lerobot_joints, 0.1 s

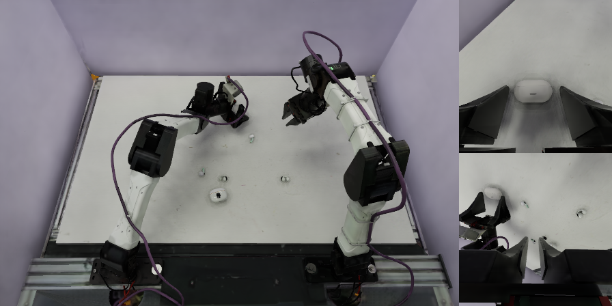R joints 13 110 108 -71 -2 74, 403 -173 193, 29 11 -95, -82 -48 -31, 17. L joints -23 149 108 18 35 12, 573 -33 36, 48 -82 -31, -86 -51 0, 86. Camera -169 6 949, 52 0 -86, -1 -100 -1
{"right_j1.pos": 12.6, "right_j2.pos": 109.7, "right_j3.pos": 108.0, "right_j4.pos": -71.2, "right_j5.pos": -2.4, "right_j6.pos": 73.8, "right_grip.pos": 20, "left_j1.pos": -23.1, "left_j2.pos": 148.9, "left_j3.pos": 108.1, "left_j4.pos": 18.4, "left_j5.pos": 34.5, "left_j6.pos": 12.4, "left_grip.pos": 100}

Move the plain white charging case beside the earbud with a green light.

{"right_j1.pos": 12.6, "right_j2.pos": 109.7, "right_j3.pos": 108.0, "right_j4.pos": -71.2, "right_j5.pos": -2.4, "right_j6.pos": 73.8, "right_grip.pos": 19, "left_j1.pos": -23.3, "left_j2.pos": 150.0, "left_j3.pos": 108.5, "left_j4.pos": 19.8, "left_j5.pos": 33.6, "left_j6.pos": 11.3, "left_grip.pos": 100}
